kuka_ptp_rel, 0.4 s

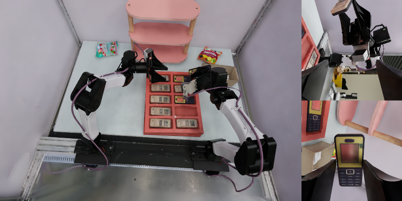R joints 11 65 47 -13 -15 -102, 364 -218 225, 76 42 -49, 40 29 87, 48. L joints -26 110 66 42 60 -89, 339 -37 242, 8 -100 -1, 1 -1 100, 86. Camera -199 10 946, 47 1 -88, 6 -100 2

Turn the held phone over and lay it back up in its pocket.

R: PTP_REL {A1 -0.19, A2 -6.60, A3 -14.14, A4 21.64, A5 -11.13, A6 5.96}
R: GRIP(5.1)
L: PTP_REL {A1 -2.23, A2 6.59, A3 9.38, A4 -2.53, A5 -0.65, A6 -0.17}
L: GRIP(86.3)
